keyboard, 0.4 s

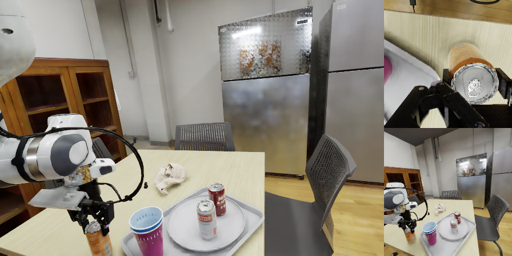R -326 400 482, 0 100 0, -98 0 22, 59. Camera 490, -3 25 97, 99 11 0

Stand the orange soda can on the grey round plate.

> r81 x40
